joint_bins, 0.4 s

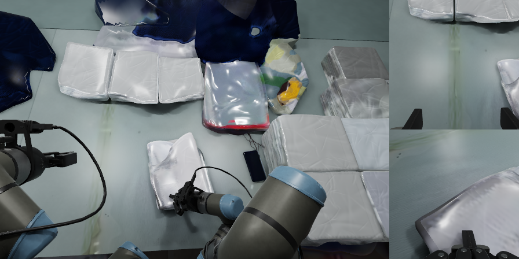R joints -44 -113 -157 41 105 -15, 336 0 54, 28 65 -71, 91 -41 -1, 0. L joints -46 -55 -109 -85 72 40, 379 313 435, 48 0 -88, 0 -100 1, 87. Camera 142 7 1051, 45 -10 -89, -5 -99 9

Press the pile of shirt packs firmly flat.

128 124 127 133 128 128 0 128 128 128 128 128 128 254
